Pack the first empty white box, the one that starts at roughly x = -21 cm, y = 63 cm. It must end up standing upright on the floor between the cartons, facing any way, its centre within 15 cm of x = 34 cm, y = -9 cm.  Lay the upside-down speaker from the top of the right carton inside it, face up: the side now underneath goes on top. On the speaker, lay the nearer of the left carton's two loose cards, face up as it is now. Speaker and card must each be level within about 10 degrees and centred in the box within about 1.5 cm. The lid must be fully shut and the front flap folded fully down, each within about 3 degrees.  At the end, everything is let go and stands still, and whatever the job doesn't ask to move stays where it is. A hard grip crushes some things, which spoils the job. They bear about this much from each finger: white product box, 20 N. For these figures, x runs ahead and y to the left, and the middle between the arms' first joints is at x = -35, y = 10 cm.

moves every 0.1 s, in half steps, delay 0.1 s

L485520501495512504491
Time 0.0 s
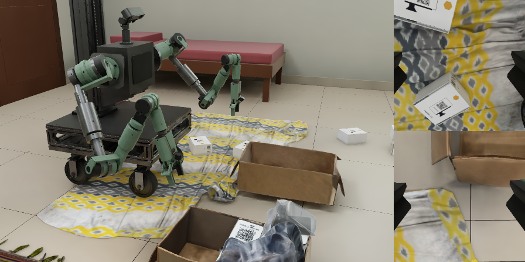C520 R482678582528596491468500405077e417660585 L555676794500600498465498406077e519653825

R496498495 L470540500491522510492
R496498495 L450566503486534515480
L436586504483544519487e441522585
L437576507483538519488e444516581
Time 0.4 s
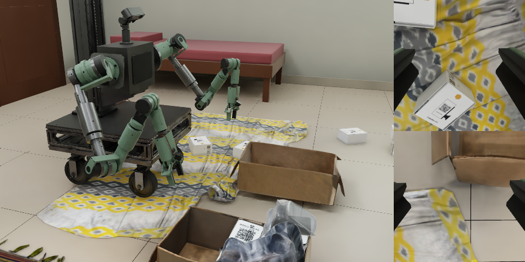C520 R482678582528596491468500405077e417660585 L548685794492599489446486417058e512657832

L446558509484528514500
L432558507477530514500
L415566507472536516500
L419556510473530514500
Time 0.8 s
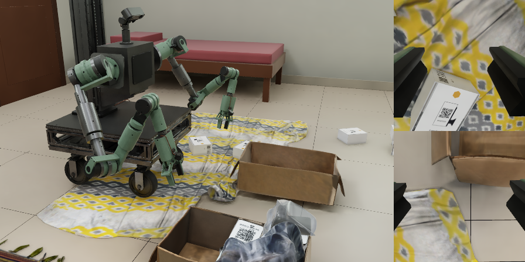C520 R482678582528596491468500405077e417660585 L534699795477595478428468439051e499661846

L431544509475522509500
L424540508469522509500
L410540510463524509500
L416530515463518504500
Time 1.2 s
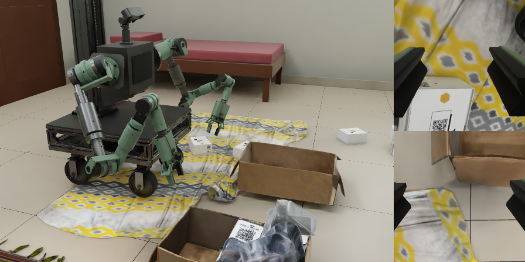C520 R482678582528596491468500405077e417660585 L516709797463584460419450469051e480663857

L425520516465512502500
L430514518466508499500
L435512521468506499500
L443506531465500491500
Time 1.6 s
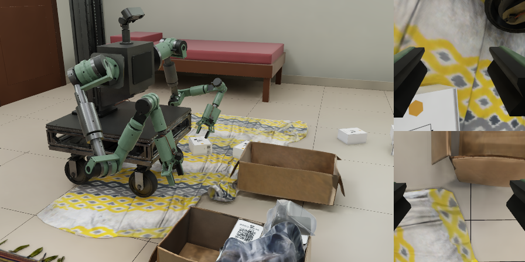C520 R482678582528596491468500405077e417660585 L503711800460573444417446488051e462662864

L450500539465494485500
L462500548473490484500
L478500550481488483500
L486498550488488483500
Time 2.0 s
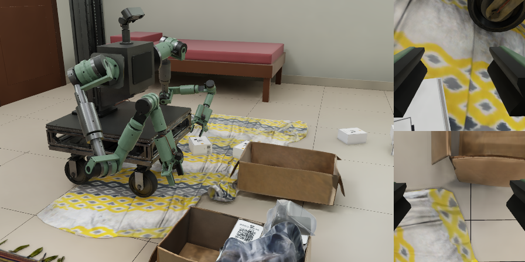C520 R482678582528596491468500405077e417660585 L494711809473561426410457498051e442657869

L489498548490486482500
L493500528494492489500
L494502508
L497504499
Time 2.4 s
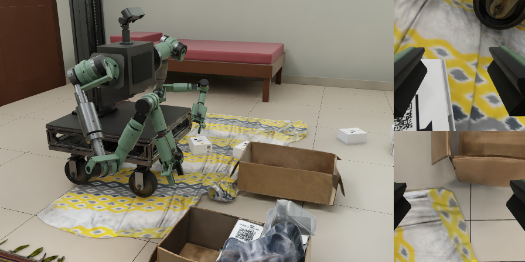C520 R482678582528596491468500405077e417660585 L493710816483560422407465494051e432654870

L497504499
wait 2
L501500502e500496506
L503498509498500494500e495482521
L505494515496500489500e484466540
L507490525495498485500e480446556
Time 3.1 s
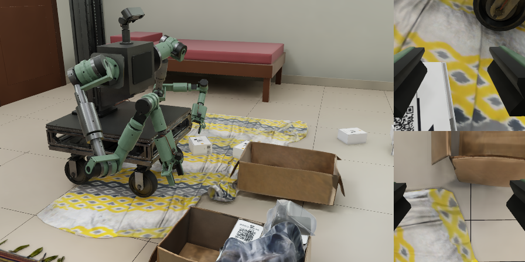C520 R482678582528596491468500405077e417660585 L494710817485559420405469495051e431650875

L508488533496496482500e474428571
L508488542498494482500e475414574
L508490548500492481500e479402578
L507494557505488483500e482392574
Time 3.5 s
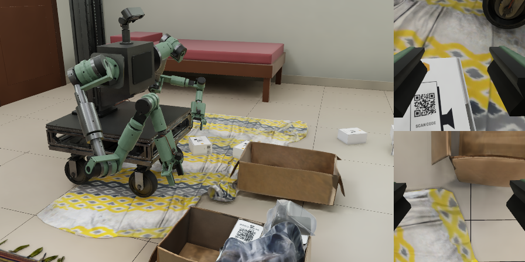C520 R482678582528596491468500405077e417660585 L497707824498558418402484492051e427633889

L504500566508488487500e488388568
L502506571511488488500e498388560
L499510577516486490500e501392551
L496514578517488494500e505404538
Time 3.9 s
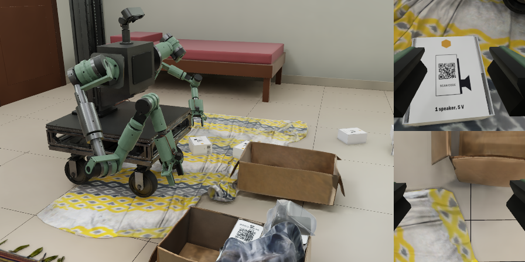C520 R482678582528596491468500405077e417660585 L499707839512563424402496481051e425611902

L493514570516490497500e509420531
L493510558514492497500e507438521
L492506532508496499500e503464509
L496504514e501484504
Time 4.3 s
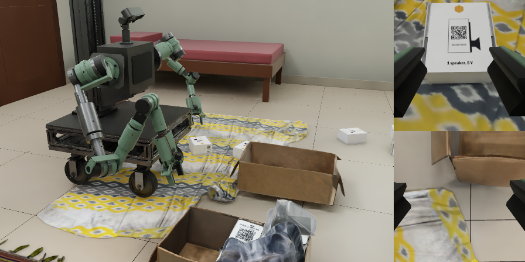C520 R482678582528596491468500405077e417660585 L498709850518569430403500476051e427598907

hold
hold
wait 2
L497526499
L497552499
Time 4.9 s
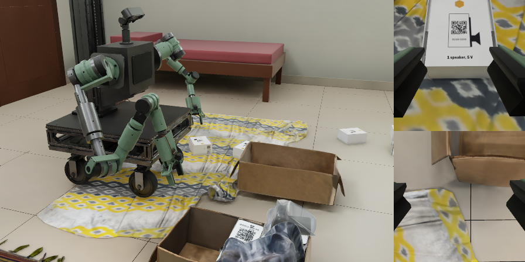C520 R482678582528596491468500405077e417660585 L497711851517570431403500476051e427599907

L499584498
L497610499501500497500
Re493494481 L499600490
Re492492477 L505582477
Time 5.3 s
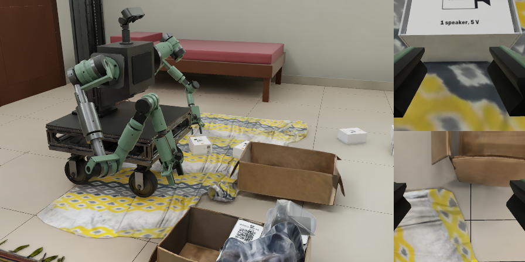C520 R482677582528596491468501405077e417660584 L496732852518571432403501475051e430613903

L510548469
L517516458498504501500
L523504458500520500500
L531500457500532500500
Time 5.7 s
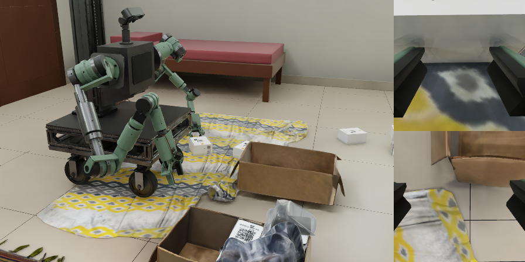C520 R482677582528596491468500405077e416659582 L498739845516571431402501479051e434621900

Re492492477 L525500445500520500500
Re491490475 L515500429
L506500404
L508500391
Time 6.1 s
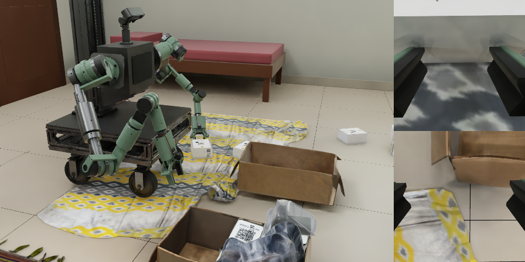C520 R482677582528596491468500405077e415658580 L503739829507571430401500490051e445624901

L509500387
L511500386
Re493492479 L510498384
Re493490479 L510500384
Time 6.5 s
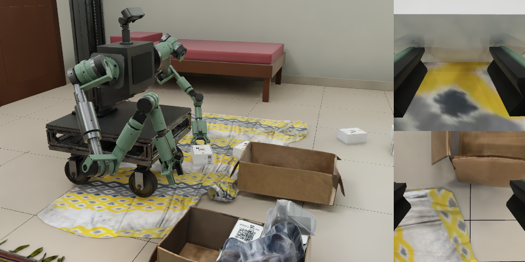C520 R482677582528596491468500405077e415659580 L505739804507571430401499489051e451630898

R511514519509512501500 L511500386
R523528541520526502500 L509498382
R536540559529538503491 L514498389
R542548572536546504491 L513500393
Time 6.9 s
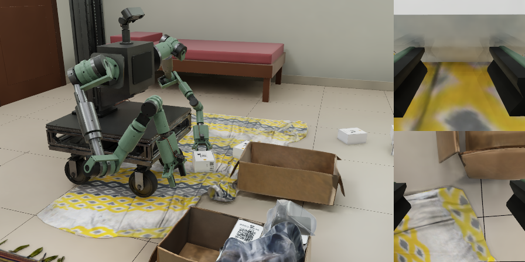C520 R484682587525597496455508411076e417660585 L507739783507571430401500489051e457638891

R546550577537546504488 L516498407499510498500
R546548577537548504495 L519498421499520498500
R546548577537548504493 L523500409499532498500
R548550576537548502494e498516577 L525498391500542500500
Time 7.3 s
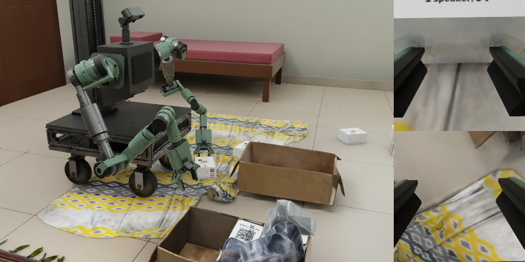C520 R494692603524596514426528438063e421665603 L510739762500571429400501501051e465651878

R547550579537548502491 L521496386500544500500
R546548575537546504495 L514494385497544499500
R539538563530538502494 L503494408497534499500
R529528547523528500500 L502494434500522500500
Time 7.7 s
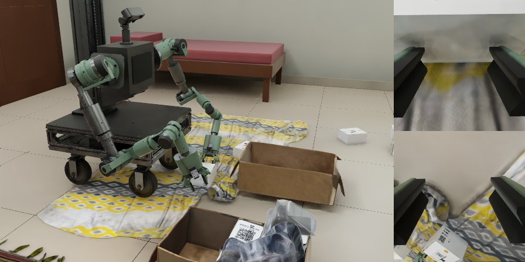C520 R505704620531590532409538480052e421668621 L513738737477570433406502534051e491657859

R517512524513514500500 L501496466500512500500
R506500506 L500498489
R504496499
R504498499
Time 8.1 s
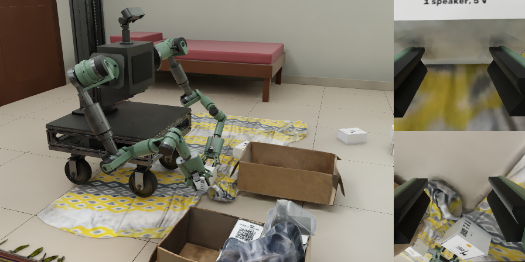C520 R507706625532588535409539488050e420668627 L513738733473570434408501539051e496659852

R504498499
hold
R506498504e499500496
R519496517501502497500e497502492
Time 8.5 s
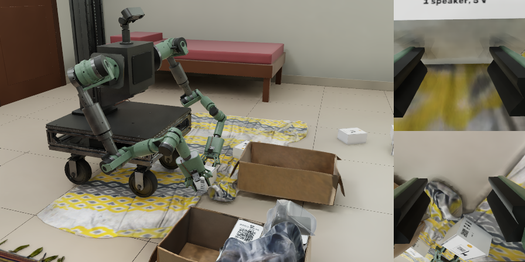C520 R507705624533588535408538489050e420668626 L513738733473570434408501539051e496659852

R535494534502502493500e493502487
R545496554505502490500e489504481
R548498576509504490500e487506475
R544502595513504493500e487504469
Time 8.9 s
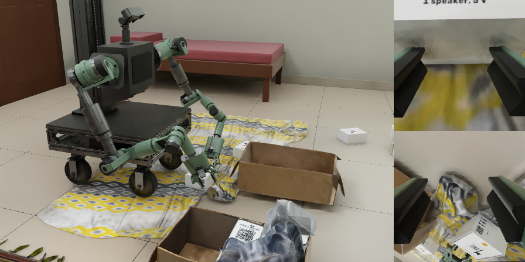C520 R515704634538585536410544492050e418669623 L513738733473570434408501539051e496659852

R533510611516504497500e485504463
R517520626522506501500e482504460
R495530629525506506500e478504455
R474542626530510513500e477502453
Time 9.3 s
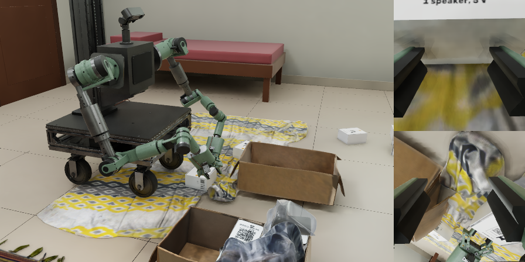C520 R521707659541579546411544504050e415670615 L513738733473570434408501539051e496659852

R457552617530512519500e477500453
R442560601528514524500e477500453
R434564583526518527500e478498455
R429566563523518530500e478496457
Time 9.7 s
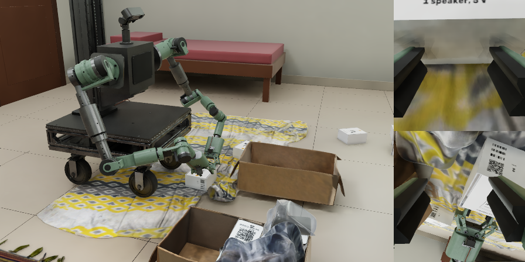C520 R511718683535573559406527522050e411670606 L513738733473570434408501539051e496659852

R432564543519516529500e483496464
R444552526515516524500e485496469
R457540515509512518500e488496477
R475526507504506511500e495498487
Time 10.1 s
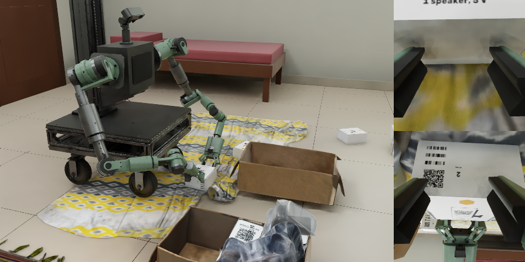C520 R497731692528571565407504536050e407669599 L513738733473570434408501539051e496659852

R492510503e498498494
R498502501
hold
hold
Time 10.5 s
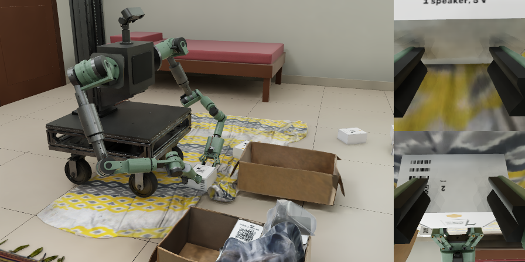C520 R495733693526571565407500538050e406669597 L513738733473570434408501539051e496659852

hold
R502500499500502500500 L497496492
R506498498502504499500 L492494484500498500500
R506500498 L491496482
R506500500 L491498480
R504498501 L495500487
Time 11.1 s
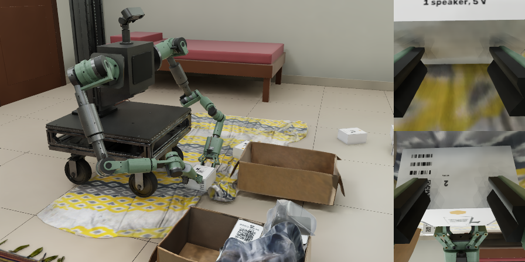C520 R496733693527571565408499539050e406669597 L511738730473571435408501539051e496659851

L497500492
R500502500 L499492496
L499482498
L500480500
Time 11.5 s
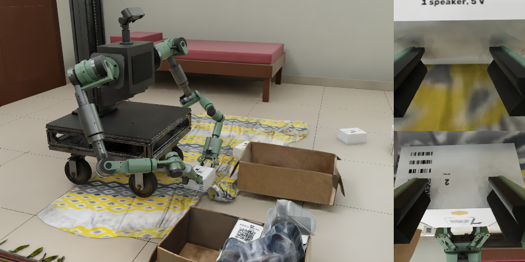C520 R496734692527571565408499539050e406669597 L510737730473571435408501539051e495660850

R500502500 L500478500
L500476500
L500474500
L499472498
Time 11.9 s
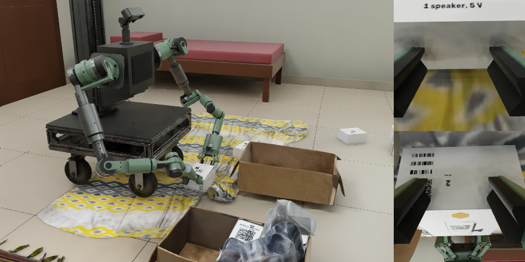C520 R496734692527571565408500539050e406669597 L510733730473571435408501539051e496659851

L499470496
L498468494
L498468494
L497464492
